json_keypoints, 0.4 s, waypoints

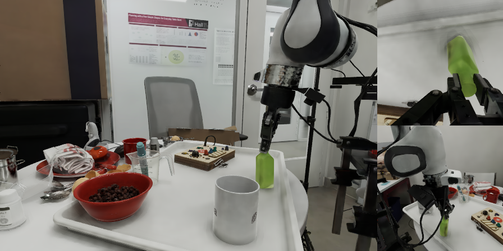R 386 -100 115, 15 0 -99, 8 100 2, 19. Camera 337 519 276, 40 -90 -17, -91 -41 0
{"arm": {"points": [367.7, -100.8, 233.1, 384.6, -119.8, 114.2, 387.8, -81.1, 114.8]}}

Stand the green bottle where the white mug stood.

{"arm": {"points": [362.6, -103.4, 233.8, 382.7, -115.2, 115.6, 384.3, -95.3, 115.6]}}
